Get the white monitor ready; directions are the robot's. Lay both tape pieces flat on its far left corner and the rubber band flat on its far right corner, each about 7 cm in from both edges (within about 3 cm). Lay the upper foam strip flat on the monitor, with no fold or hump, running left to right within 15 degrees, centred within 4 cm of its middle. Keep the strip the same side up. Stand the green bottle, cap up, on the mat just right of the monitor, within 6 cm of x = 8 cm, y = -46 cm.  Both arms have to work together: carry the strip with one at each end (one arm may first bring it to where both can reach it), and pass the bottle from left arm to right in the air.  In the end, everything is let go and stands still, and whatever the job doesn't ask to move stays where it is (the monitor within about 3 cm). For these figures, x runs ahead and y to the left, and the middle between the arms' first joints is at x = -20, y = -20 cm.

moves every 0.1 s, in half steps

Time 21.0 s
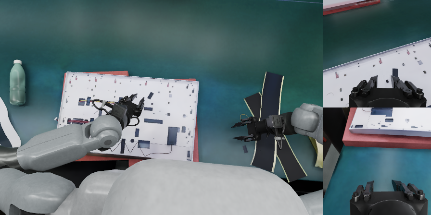C577 R576757279449586496491499600044e630609242 L480743317528573562590502456032e374682244

R556524466500492500500 L517504492
R555524462498492500500 L517506492498504502500
R556522464500492500500e518530455 L519506489498506502500e507498523
R550522465498492498500e521536447 L515504494e504490528
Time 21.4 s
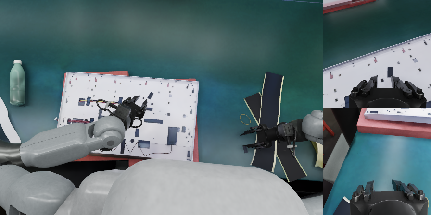C577 R587761271450586492484500599044e633614235 L483744315529574561588503453032e375681248

R536516479 L511502494498504500500
R520508495502498502500 L508502497
R519506491500498500505 L508500497
R519506489500496500505e509526462 L508502497e501490522
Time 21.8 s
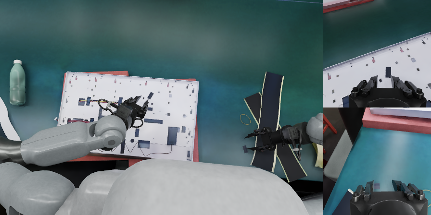C577 R591763268450586490481500598046e635618230 L484744315530575559588503452032e375681251

R520508485e512530456 L509502495e499486526
R512506498 L504500499
R512504496500500500500 L504500497498502500500
R511504494 L504500497
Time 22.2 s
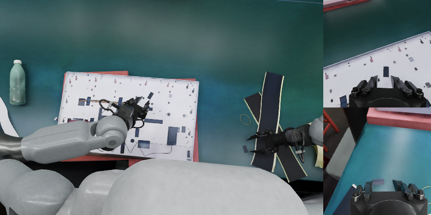C577 R593764267450586490480500598048e636621225 L485744314530575559588503452032e375679254

R511504494500498500500e505518475 L504500499
R511504492e506522471 L504500497e501488520
R508502499502500502500 L506500497500502500500e501484524
R508502499
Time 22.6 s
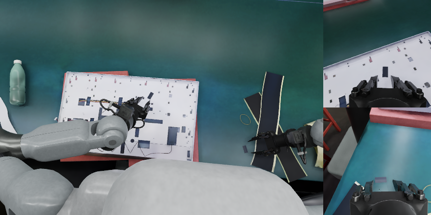C577 R595765265449586489479500598048e637624221 L486744314530575559587503451032e375677257

R506502499
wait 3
L502504502
L505506505500502500500
L507508507
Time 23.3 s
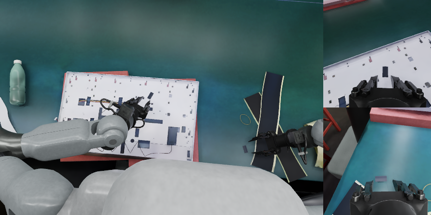C577 R595765265449586489479500598048e637624221 L486745315531575558587503451032e376677257

L507506505
L506506503500504502500e505492520
L509508505e505488524
L509508509
